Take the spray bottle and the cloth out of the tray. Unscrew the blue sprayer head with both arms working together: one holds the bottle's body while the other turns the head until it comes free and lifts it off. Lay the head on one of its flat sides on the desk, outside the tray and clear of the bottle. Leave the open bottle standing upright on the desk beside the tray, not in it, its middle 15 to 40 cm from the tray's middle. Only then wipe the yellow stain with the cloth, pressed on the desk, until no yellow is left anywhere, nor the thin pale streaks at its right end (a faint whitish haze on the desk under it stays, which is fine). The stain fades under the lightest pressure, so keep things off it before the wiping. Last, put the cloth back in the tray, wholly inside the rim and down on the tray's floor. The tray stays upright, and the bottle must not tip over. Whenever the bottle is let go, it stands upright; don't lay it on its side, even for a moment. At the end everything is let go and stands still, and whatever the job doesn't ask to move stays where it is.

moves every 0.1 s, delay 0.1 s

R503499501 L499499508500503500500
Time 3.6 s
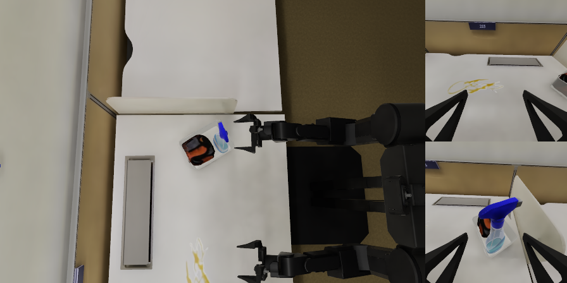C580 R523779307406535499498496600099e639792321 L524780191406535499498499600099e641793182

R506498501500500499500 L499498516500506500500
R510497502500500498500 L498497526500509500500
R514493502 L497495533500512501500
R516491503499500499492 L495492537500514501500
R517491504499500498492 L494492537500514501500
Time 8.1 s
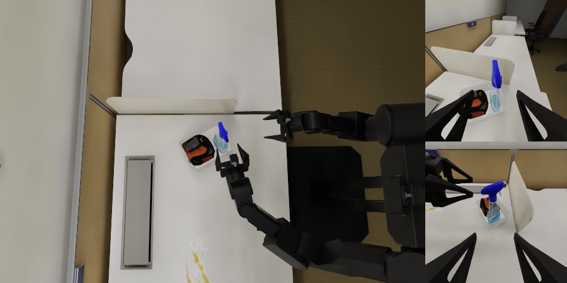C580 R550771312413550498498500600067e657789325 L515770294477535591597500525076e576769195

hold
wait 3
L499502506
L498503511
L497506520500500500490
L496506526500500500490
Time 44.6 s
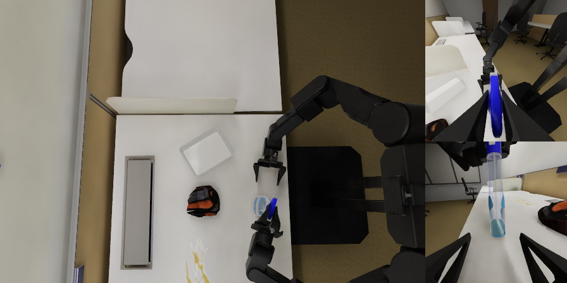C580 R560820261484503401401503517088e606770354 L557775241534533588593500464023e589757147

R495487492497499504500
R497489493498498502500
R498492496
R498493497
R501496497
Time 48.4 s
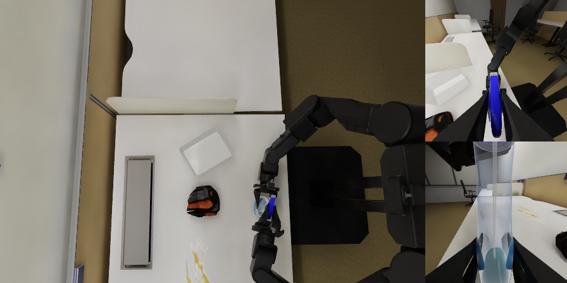C580 R555815234479499402402499521044e601778337 L555775241517536592598501482022e594755141

R504504503501508499490 L503496500502482499490
R504504503501508499490 L503495500502481500490
R505504503501508499490 L503495500502482500490
R505504503501508499490 L504495500503482500490
R505504503500508499490 L503493501502482500490
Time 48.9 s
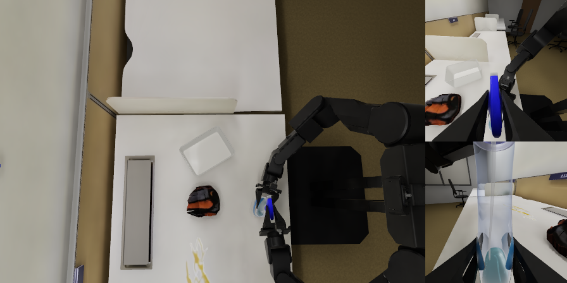C580 R554815234468499405405499532044e607781337 L554775241487536592599501514022e607759137

R505504503500507499490 L503494501502482500490
R505505503501507499490 L503493501503482501490
R505505503501507499490e523508498 L503493501504482500490
R504505505501508499490e523508498 L502493503504482500490
R503505506500508499490 L501494504504481500490
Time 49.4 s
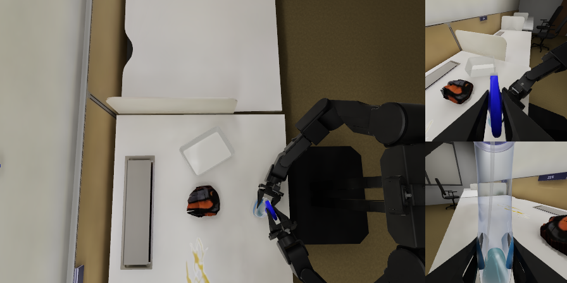C580 R554815233455498411411499545044e614784335 L553774239452537580586503550022e621767139

R504505506501507499490 L502494504504481499490
R504505506501505499490 L502495503504483499490
R504505506501504499490 L502495503505486499490
R503505506502503499490 L502495503504489499490
R504505505 L501493504504492499490
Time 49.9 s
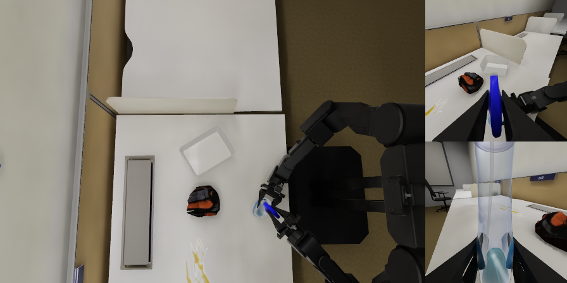C580 R554815233450499414414499550044e618785334 L553774239433536565570503571022e629775146

R504505505 L501489504504496499490
R503505505 L501484504504499500490
R503505505 L500474503504499501490
R502505506 L499463503504499502490
R501505507 L499450505505501504490
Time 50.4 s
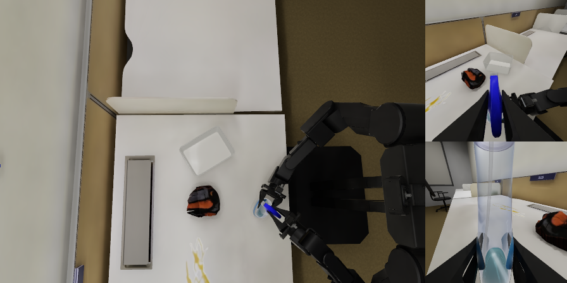C580 R555815233450499413413500550044e618786334 L554771238432541561568502574022e629778149

R501505507 L499444505506501504490
R501505507 L497453504506500505490
R502504506 L498453505507500506490
R502504506 L500454503505500503490
R502504506 L499449504506501505490
